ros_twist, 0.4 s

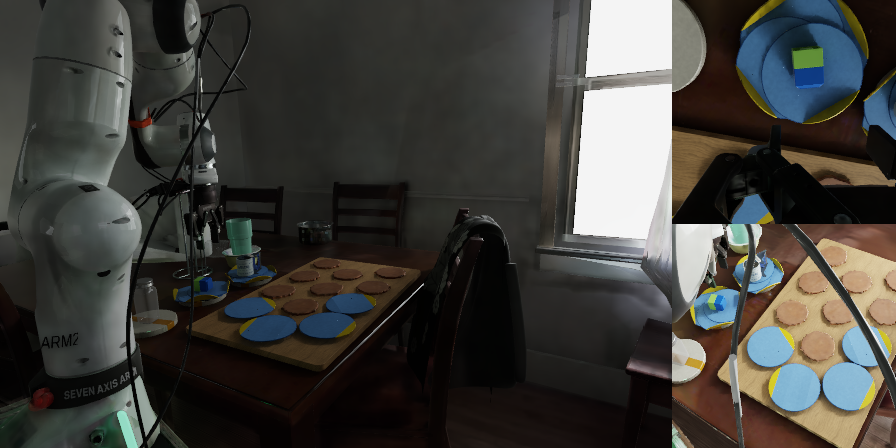R 391 400 161, 1 -1 -100, 89 46 0, 67. Camera -123 -622 437, 69 69 -21, 70 -71 -4

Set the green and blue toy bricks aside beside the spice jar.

twist: {linear: {x: -0.002, y: -0.001, z: 0.001}, angular: {x: -0.01, y: 0.00, z: 0.01}}
gripper: {position: 0.067}
